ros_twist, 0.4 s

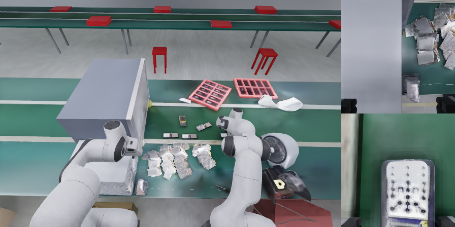R 678 -470 11, -12 0 -99, 99 4 -12, 69. L 322 273 302, -3 -1 -100, -1 -100 1, 78. Camera -96 17 1131, 67 0 -74, 1 -100 1

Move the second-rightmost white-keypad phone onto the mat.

right_twist: {linear: {x: 0.000, y: 0.000, z: 0.000}, angular: {x: -0.01, y: -0.01, z: 0.00}}
right_gripper: {position: 0.057}
left_twist: {linear: {x: 0.000, y: 0.000, z: 0.000}, angular: {x: 0.00, y: 0.00, z: 0.00}}
left_gripper: {position: 0.078}
